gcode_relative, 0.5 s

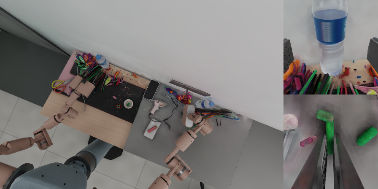R 582 -584 12, 5 1 -100, -98 -21 -5, 5. L 651 150 134, 95 -20 -24, -21 -98 -1, 81. Camera 534 -262 1249, 7 3 -100, 33 -94 0

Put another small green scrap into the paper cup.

T1 G91 G1 X-0.2 Y10.9 Z37.8 A0.1 B-0.1 C-0.1 S2.0
T2 G91 G1 X0.0 Y0.0 Z0.0 A0.0 B0.0 C0.0 S81.8
